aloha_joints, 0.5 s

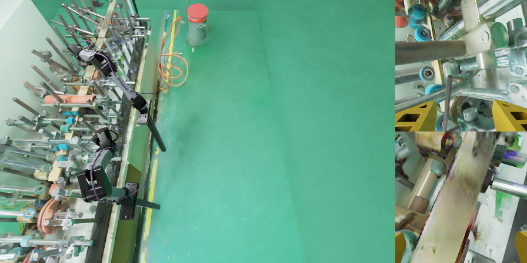R joints -35 131 111 -34 18 29, 448 -684 981, 29 -58 -76, -93 -37 -7, 90. L joints -72 88 45 2 -32 58, 204 -34 995, 70 -44 -56, -54 18 -82, 44. Camera -406 389 2034, 1 -42 -91, -100 -2 0
[-1.254, 1.528, 0.779, 0.030, -0.560, 1.004, 0.47, -0.606, 2.286, 1.942, -0.585, 0.314, 0.503, 0.97]

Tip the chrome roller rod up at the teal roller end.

[-1.229, 1.335, 0.941, -0.492, -0.515, 0.552, 0.48, -0.606, 2.286, 1.942, -0.585, 0.313, 0.503, 0.96]
